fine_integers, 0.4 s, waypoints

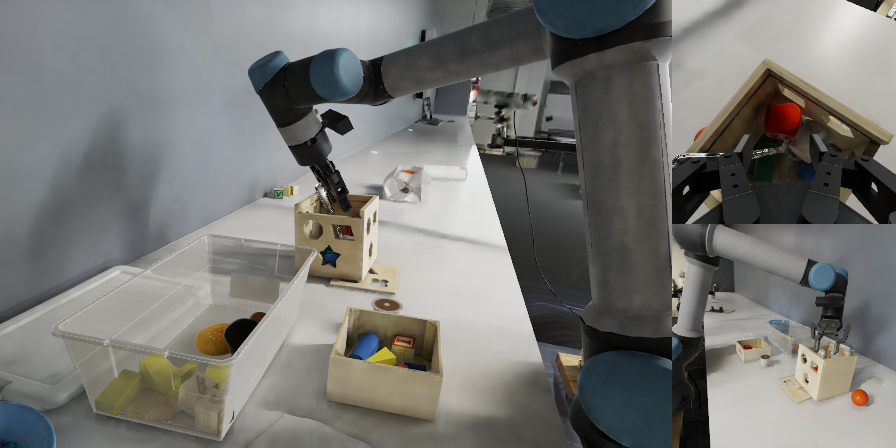R 506 -229 150, -40 -40 -83, -60 79 -9, 51. Camera 302 620 361, 23 -93 -29, -96 -26 7
50584,-22888,15008,7918,-24646,3639,5148

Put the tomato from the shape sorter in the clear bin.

47933,-25317,9977,7970,-24680,3679,5157
